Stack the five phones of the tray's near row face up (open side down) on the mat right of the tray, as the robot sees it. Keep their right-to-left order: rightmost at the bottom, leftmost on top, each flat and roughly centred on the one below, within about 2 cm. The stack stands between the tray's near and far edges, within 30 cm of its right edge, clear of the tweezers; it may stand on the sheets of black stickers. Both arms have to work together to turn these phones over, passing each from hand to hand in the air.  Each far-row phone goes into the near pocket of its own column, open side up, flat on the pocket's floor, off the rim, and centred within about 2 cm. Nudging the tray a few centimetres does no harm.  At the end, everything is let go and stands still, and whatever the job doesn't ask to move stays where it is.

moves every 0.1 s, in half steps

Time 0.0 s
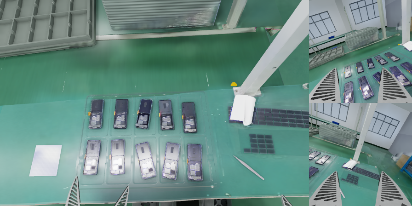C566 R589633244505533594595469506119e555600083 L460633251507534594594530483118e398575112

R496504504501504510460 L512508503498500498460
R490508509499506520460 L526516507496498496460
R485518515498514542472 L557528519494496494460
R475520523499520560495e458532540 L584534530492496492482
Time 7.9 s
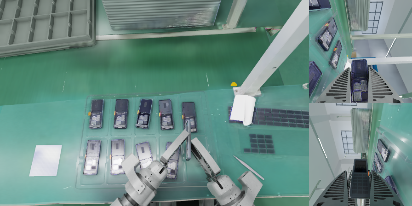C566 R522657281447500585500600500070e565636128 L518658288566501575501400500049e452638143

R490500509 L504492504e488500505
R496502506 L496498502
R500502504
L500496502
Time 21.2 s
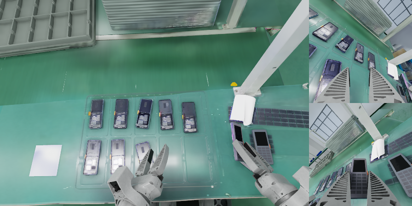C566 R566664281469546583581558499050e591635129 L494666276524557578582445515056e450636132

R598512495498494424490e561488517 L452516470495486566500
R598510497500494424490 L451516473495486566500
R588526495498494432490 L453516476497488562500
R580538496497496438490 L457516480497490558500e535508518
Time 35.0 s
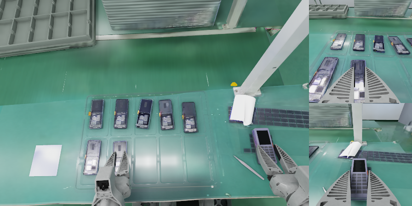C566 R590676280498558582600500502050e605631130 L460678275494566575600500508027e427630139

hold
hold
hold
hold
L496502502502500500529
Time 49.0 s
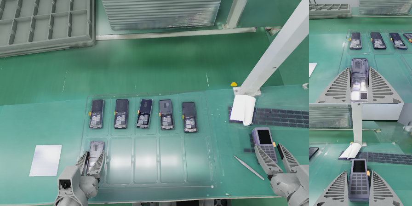C566 R590673280499558582600500501068e604631131 L435681276499566575600500500051e408613133

L498500500500500500492
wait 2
R500490500
R500480500
R488466497500500506500 L500488500
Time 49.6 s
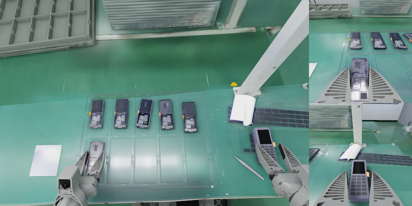C566 R590671280499558582600501501068e604631131 L435680276499566575600500501050e408613133

R482454497501500512500 L500476500
R456464496502500534500 L510454499500500496490
R432476494501502552500 L516434501500500494490
R419486490499502560500 L563442509500502468490
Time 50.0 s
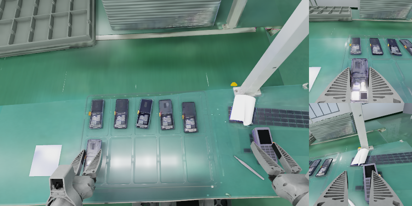C566 R582664280486555582598522501068e600633131 L436672276501566575600498501050e409613134

R419488490499502562500 L607456517499502442490
R421488490501504562500 L623468522498502432490
R421488490501504562500e429510482 L625472526498502430490e533536518
R421490490499504562500e427508486 L625474524498502428490e535532516
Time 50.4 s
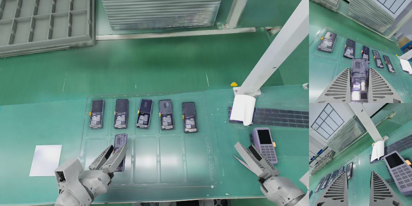C566 R563660278463541583575566500068e586636128 L464665280536557574585448499050e417622137

R421488490499504562500 L623472526500500428490
R421486490499502562500 L625472524498500428490
R419488490499502564500 L625472524498500428490
R421488490499504564500 L623472526498500426490
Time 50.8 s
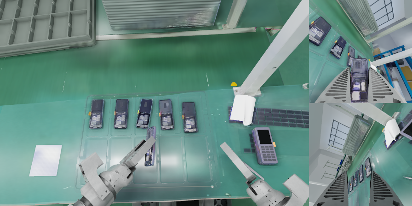C566 R546657277450521584538592500068e573636126 L490660284561533572548412499050e428630140

R421488490499504562500 L623470526498500426490
R416488498501502556500 L615472524498500432490
R412490509501502550500 L609472522499500438490
R427492520499502528500 L577482516500500462490
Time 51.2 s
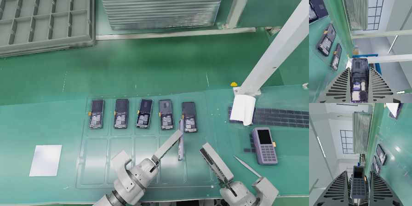C566 R531655276446503584505600500068e562635126 L512655287569505572507400500050e440636145

R443492529501502510500 L549490510499500484490
R461494526 L522494505
R471496520 L508496502
R485496511
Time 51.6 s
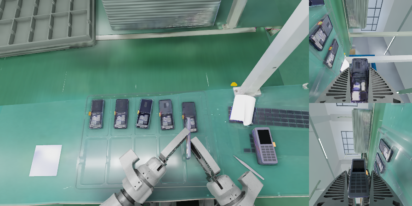C566 R522654281447500585501600500068e557635129 L518654288570500572500400500050e443637146

R494496504
hold
hold
R494498502
R490498503
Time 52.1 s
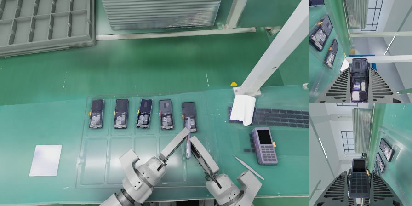C566 R521654281447500585500600500068e556635129 L518654288570501572500400501050e443637147

R494498502
hold
hold
hold
R500500500500500500474
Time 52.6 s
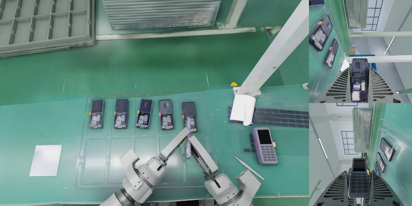C566 R520654281447500585500600500060e556635129 L518654288570500572500400501050e443637147

R500500500500500500474
R500500500500500500490
R500500500500500500491
R500498500500500500491
R500500500500500500491
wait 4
L500500500500500500514
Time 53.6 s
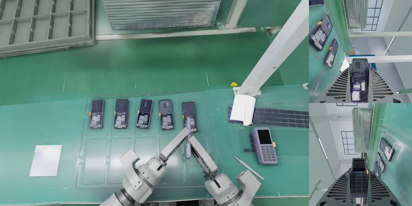C566 R520654281447500585500600500051e556635129 L518654288570500572500400501051e443637147

L500500500500500500506
hold
hold
hold
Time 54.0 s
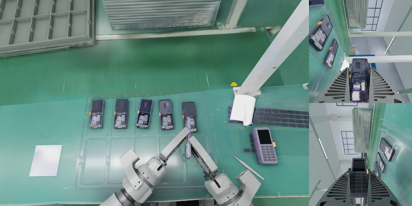C566 R520654281447500585500600500051e556635129 L518654288570500572500400501056e443637147

hold
L488500501
L476500501
R518500499 L448504507501500510500
R536500498 L429508512501500520500
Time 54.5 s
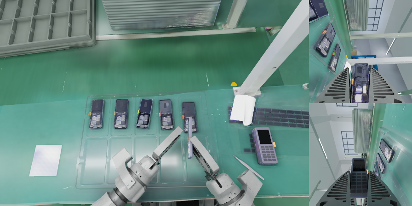C566 R523654281448500585500600500051e558635129 L510655290569504572505400501056e439636147

R568504496499498472490e554510495 L405512525502498542500
R590508495497496446490e574512492 L390518534501498560500
R604504495500496432490 L384518538502498568500
R602510491500494426490 L384518540502500568500
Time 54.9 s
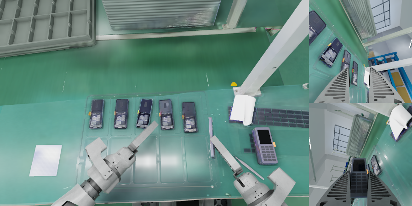C566 R539655282450517585531595499051e569637129 L490660295561528574540408502056e429632150

R604512491498494424490 L382516540502500568500
R604510495498496424490 L378516542502498570500
R604506497500496422490 L378516542502498570500
R604506497500494422490 L382514542502500568500
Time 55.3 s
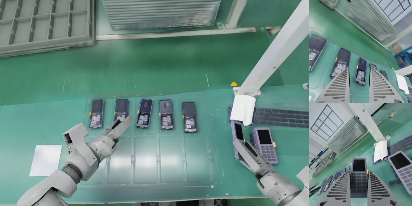C566 R562658281465543583577564499051e586637131 L465665304539554574579439503056e417625159

R606506497498494422490 L380514542502500568500
R610506498498496422490 L378514542502498568500
R600516499500496430490 L384514540501498564500
R586530498499496436490 L392514538501498560500
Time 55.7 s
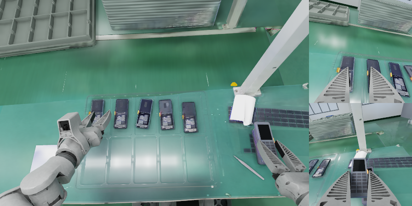C566 R586661281494556582599510501051e601633134 L438671313505566575599488504056e410617169

R550542495498498464490e527486489 L429518526502498536500
R516542495499498490490 L467518516503498514500
R500532494 L488516505
R500514494 L496506500
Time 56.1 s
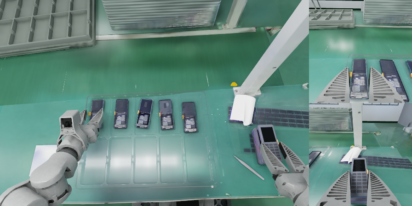C566 R590667280499557582600500502051e604631132 L431674315496566575600500505056e408614172

R500504498
R500504498
R500504498
R500504498
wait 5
L499512522500500500472
